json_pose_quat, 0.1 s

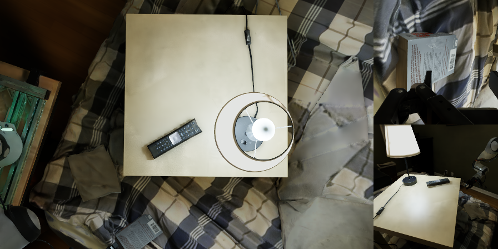R 510 -233 130, 45 66 -60, 26 55 80, 72. Camera 651 227 1895, -1 5 -100, 95 33 0
{"arm": {"position": [0.510, -0.233, 0.130], "rotation": [0.151, 0.222, 0.866, 0.422], "gripper": 0.072}}

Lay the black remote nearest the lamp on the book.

{"arm": {"position": [0.512, -0.183, 0.200], "rotation": [0.141, 0.144, 0.908, 0.367]}}
